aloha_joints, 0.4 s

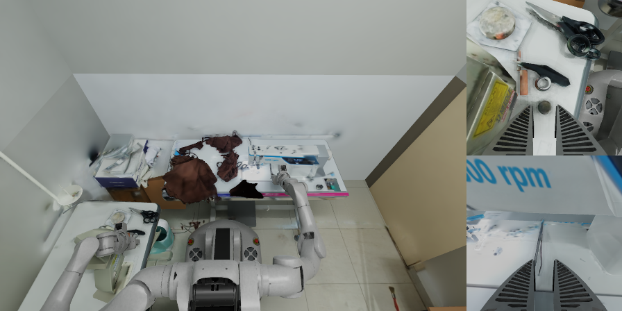R joints -62 -40 -10 -91 52 -61 -12, 706 -349 37, 71 4 -71, 6 -100 0, 32. L joints 154 54 -62 -129 -120 63 49, 256 476 30, 30 8 -95, 26 -97 0, 38. Camera -129 -41 1233, 64 -2 -77, -1 -100 1
[2.682, 0.944, -1.086, -2.251, -2.103, 1.092, 0.861, 0.31, -1.085, -0.693, -0.178, -1.596, 0.903, -1.068, -0.215, 0.27]

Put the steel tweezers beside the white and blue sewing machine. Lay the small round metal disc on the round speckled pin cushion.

[2.690, 0.994, -1.042, -2.209, -2.044, 1.037, 0.805, 0.32, -1.085, -0.693, -0.178, -1.598, 0.903, -1.068, -0.215, 0.27]
